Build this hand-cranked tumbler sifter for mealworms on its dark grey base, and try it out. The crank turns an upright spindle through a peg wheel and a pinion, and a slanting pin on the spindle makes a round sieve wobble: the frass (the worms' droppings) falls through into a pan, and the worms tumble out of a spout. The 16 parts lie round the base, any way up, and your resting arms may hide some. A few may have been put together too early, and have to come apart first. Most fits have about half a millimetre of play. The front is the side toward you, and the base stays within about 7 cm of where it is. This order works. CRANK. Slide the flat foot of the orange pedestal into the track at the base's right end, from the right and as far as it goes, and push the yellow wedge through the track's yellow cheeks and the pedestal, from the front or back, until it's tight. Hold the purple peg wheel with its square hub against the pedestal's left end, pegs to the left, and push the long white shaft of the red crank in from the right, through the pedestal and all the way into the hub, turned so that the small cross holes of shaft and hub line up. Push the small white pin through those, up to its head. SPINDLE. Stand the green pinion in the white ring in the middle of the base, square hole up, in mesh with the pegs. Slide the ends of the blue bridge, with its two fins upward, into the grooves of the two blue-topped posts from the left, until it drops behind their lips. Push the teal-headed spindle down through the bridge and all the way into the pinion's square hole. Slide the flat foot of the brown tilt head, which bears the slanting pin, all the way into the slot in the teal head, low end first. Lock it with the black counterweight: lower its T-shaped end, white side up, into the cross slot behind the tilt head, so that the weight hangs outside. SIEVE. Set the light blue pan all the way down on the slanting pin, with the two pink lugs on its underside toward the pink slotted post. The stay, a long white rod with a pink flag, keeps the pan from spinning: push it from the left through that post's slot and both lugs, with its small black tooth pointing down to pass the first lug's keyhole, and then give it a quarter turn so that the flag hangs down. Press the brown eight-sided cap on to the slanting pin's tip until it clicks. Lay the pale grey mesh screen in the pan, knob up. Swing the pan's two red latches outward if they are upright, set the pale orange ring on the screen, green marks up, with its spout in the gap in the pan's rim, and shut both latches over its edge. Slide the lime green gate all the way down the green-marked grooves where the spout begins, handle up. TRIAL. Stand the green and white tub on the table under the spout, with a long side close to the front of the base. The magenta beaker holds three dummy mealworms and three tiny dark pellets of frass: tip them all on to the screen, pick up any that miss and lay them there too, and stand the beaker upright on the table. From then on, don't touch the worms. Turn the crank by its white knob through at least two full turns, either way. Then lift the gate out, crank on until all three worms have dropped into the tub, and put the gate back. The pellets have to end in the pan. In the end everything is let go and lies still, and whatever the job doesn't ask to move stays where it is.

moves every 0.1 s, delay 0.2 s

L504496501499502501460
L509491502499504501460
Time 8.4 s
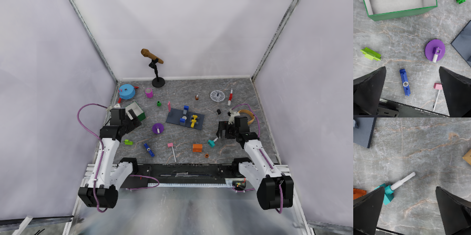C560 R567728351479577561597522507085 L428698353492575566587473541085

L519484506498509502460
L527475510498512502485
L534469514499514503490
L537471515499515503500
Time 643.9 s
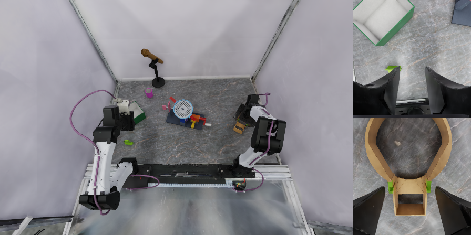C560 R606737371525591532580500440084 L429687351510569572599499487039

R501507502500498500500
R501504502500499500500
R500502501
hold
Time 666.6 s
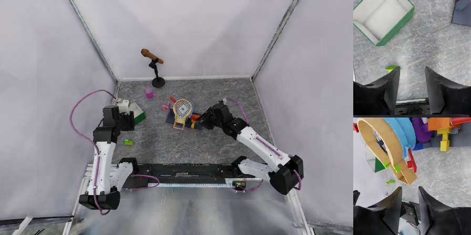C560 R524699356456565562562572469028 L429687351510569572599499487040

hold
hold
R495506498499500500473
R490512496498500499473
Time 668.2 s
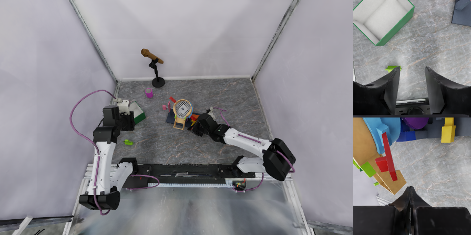C560 R511718354455567559564570469000 L429687351510569572599499487040

R491488508503504503500
R494489505502503503500
R497490503502502503500
R498492502501501502500
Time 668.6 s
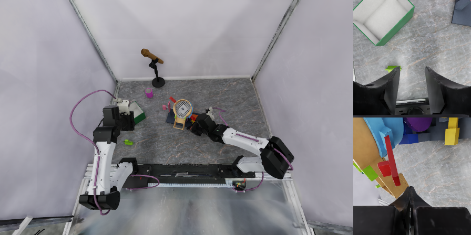C560 R510718355456566560563571469000 L429687351510569572599499487040

R499493501
R499493501
R498493500
R498493499
R498493499
R498493499
R498494500
R499494501
R499495501
R499496501
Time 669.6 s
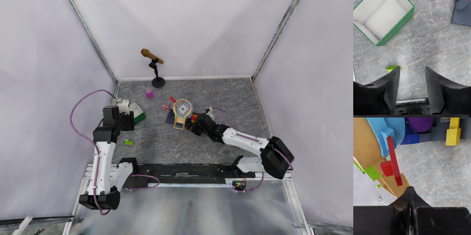C560 R510717355455566561563571469000 L429687351510569572599499487040

R499497501
R499498501
R499498501
R499498501
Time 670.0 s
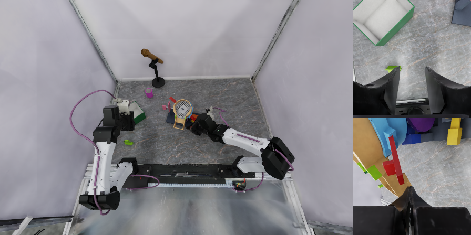C560 R510717355455565561562572469000 L429687351510569572599499487040

R499498501
R499498501
R499498501
hold
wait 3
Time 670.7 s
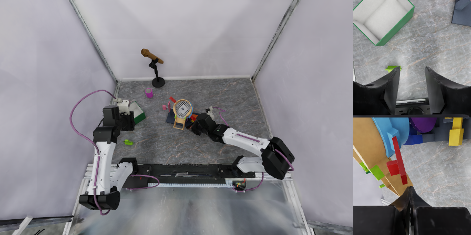C560 R509716355455565562561572469000 L429687351510569572599499487040

hold
R498501500
R496501501
R494501502
R493502503
R493504503
R493505503
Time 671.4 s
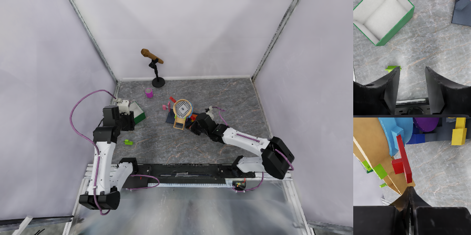C560 R508715355455564562562573470000 L429687351510569572599499487040

R493504504
R493503504500500500500
R495502504
R496501503
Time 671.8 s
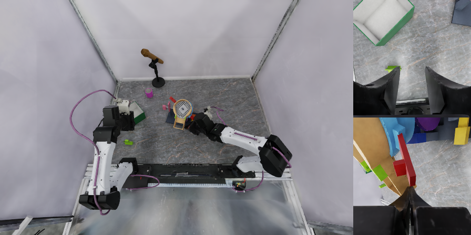C560 R507716356455565561562572469000 L429687351510569572599499487040

R497501503
R497501503
R497501503
R497500503
R498499502
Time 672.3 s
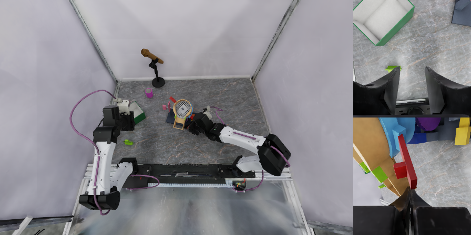C560 R506717356455566561563571469000 L429687351510569572599499487040

R499498502
R499498501
hold
hold
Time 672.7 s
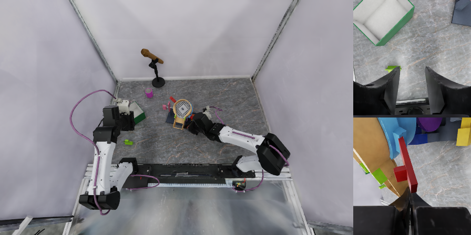C560 R506717357455565561562572469000 L429687351510569572599499487040

hold
R499500500
R498501501
R497502501
R497502501
R498502500
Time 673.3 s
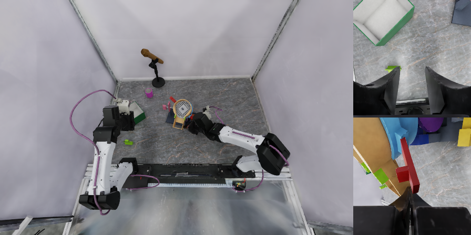C560 R505717357455565561562572469000 L429687351510569572599499487040

hold
hold
hold
R508504497499500498500
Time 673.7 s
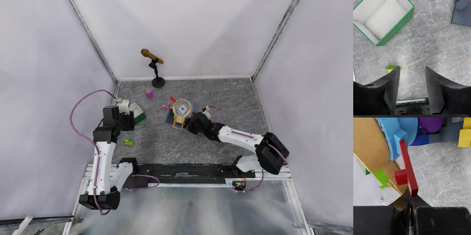C560 R505717357455565561562572469000 L429687351510569572599499487040

R518507495499500496500
R526501494501501497527
R534496492503502497527
R544490490506504497523
R550488489508505496500
R551492490508506494500
R550496490507506493500
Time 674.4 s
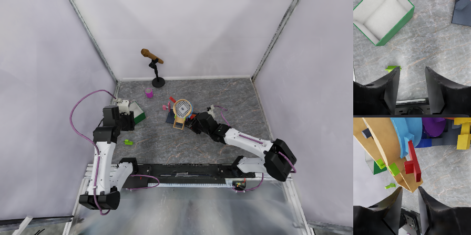C560 R510710357454558567558577473027 L429687351510569572599499487040

R541505491504506492500
R535513491501505491500
R521515495499503492500
R511514498498501494500
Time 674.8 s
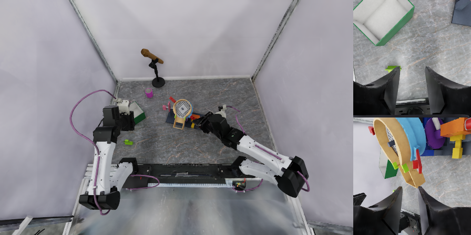C560 R521699356457548577553582479027 L429687351510569572599499487040

R507516499497501495500
R507516498497500495500
R507515498498500495500
R507514498498500495500
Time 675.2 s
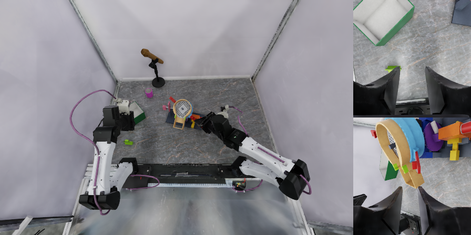C560 R523699356459547578554582479027 L429687351510569572599499487040

R507514498498500495500
R507514498498500495500
R507514498498500496500
R506513498498500496500
R505512497498500497500
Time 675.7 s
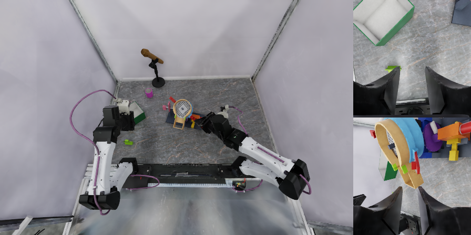C560 R523699356459548578555581479027 L429687351510569572599499487040

R503508497
R501503498
hold
R500498500
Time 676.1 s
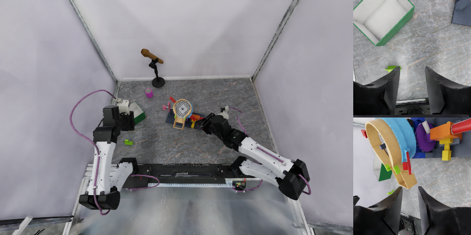C560 R525702355461551577557579477027 L429687351510569572599499487040

R500498500
hold
hold
hold
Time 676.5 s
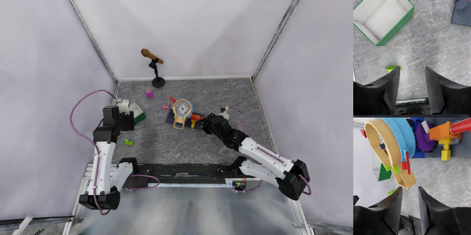C560 R525702355461550577557579477027 L429687351510569572599499487040

hold
R493496507
R486492513500498501500
R482495520
R481491524502498503500
R481487522504498504500
R483483520505498505500
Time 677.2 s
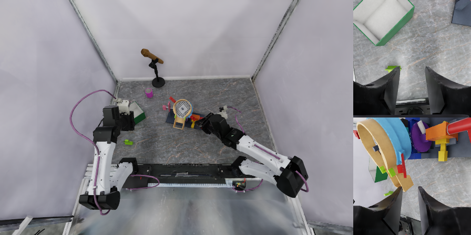C560 R524706357463555575560576474027 L429687351510569572599499487040

R483479519507498506500
R484479520507499506500
R488481519507500505500
R490481518507502505500
